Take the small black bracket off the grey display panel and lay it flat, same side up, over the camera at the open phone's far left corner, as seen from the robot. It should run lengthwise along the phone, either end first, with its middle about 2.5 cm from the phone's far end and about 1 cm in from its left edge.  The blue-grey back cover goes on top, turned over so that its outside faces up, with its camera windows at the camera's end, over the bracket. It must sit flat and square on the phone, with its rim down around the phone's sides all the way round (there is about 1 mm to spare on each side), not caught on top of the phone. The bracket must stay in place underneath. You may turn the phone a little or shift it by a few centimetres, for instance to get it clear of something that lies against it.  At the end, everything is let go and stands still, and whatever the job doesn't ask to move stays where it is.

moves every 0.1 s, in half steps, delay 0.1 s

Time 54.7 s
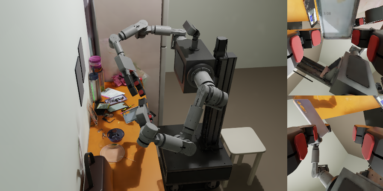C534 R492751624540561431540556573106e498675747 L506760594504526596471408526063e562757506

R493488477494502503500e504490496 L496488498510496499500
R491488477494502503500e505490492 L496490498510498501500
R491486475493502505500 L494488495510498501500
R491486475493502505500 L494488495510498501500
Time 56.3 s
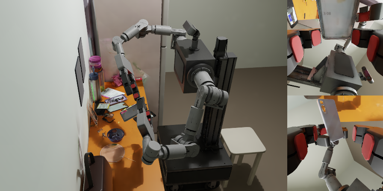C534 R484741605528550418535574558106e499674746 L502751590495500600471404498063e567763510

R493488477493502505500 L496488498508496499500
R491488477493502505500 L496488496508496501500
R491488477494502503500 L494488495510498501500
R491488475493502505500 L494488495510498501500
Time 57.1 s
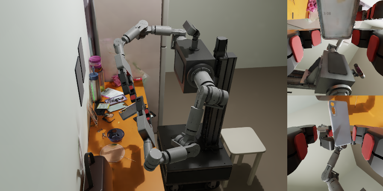C534 R480736595522544413530582549106e499675745 L500746589491486599471406484063e569766513

R492488479494502503500 L496488496508496501500
R496494485 L496492498506498501500
R497498494e505492491 L496490496508498501500
Re505490491 L493484493512496501500
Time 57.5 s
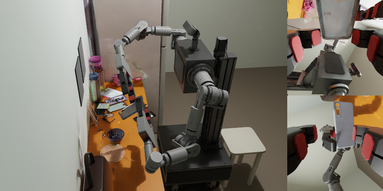C534 R479734592521542412530583547106e498676744 L500744588489481598471407479063e569767515

L493484493514496500500
L494486495512496499500
L494486495510496501500
L494488495510496501500
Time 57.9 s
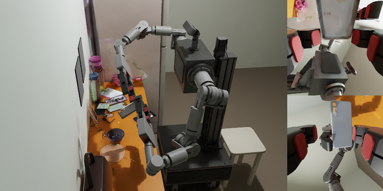C534 R479734592521542412530583546106e499675743 L498741587487473595473409470063e570769517

L496490498508498501500
L496492498506498501500
L496492496506498501500
L496490496508498501500
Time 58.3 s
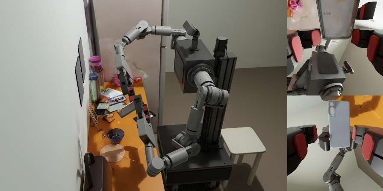C534 R479734592521542412530583547106e499675743 L497739586485468593474410465063e571770519

L496492498506498499500
L498494498506498499500
L498494498
L498494498504498500500
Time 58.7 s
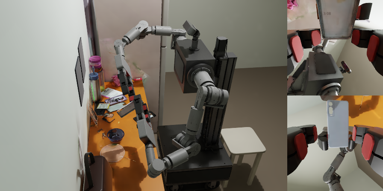C534 R479734592521542412530583547106e499675743 L497738586484464592474412461063e571771520

L496494498504498500500
L496494498504500500500
L498494498504500500500
L498496498
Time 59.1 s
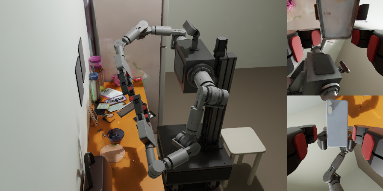C534 R479734592521542412530583547106e499675743 L496737585483461591474413458063e571772521

L498496500504498500500
L498496500
L498496498504498500500
L498496498
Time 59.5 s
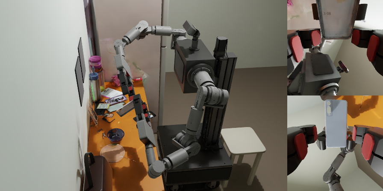C534 R479734592521542412530583547106e499675743 L496736585482459590475414456063e571772522

L498496498504500500500
L498494498
L498496500504498500500
L500498500
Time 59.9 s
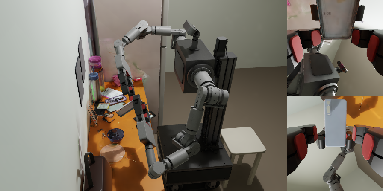C534 R479734592521542412530583547106e499675743 L495735585482457588475415453063e572773523

hold
hold
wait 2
R503506492
R506510485
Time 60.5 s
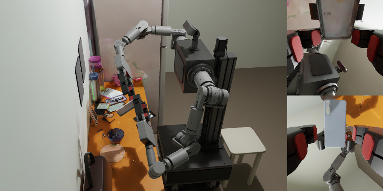C534 R479734591521542412530583547106e499675742 L496735585481456588475415453063e572773524

R506508481498502500500
R504508482
R504508486
R502508486
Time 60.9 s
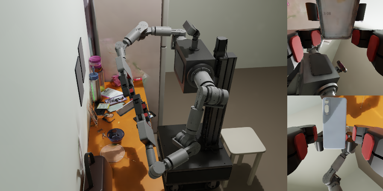C534 R480736588520541411530584546106e499677741 L496735585481456588475415453063e572773524

R501506490
R501504492500502500500
R501504492
R503504490
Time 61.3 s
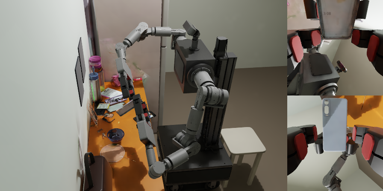C534 R480737586520541411531584546106e499677740 L496735585481456588475415453063e572773524

R503504490
R503504492
R501504492
R501504492
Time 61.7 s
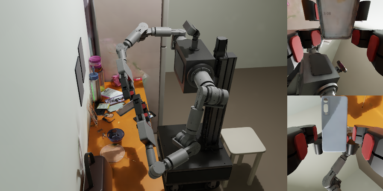C534 R481738584520541411531584546106e499678738 L496735585481456588475415453063e572773524

R501502494
R500502496
R500502496498502500500
R500502496
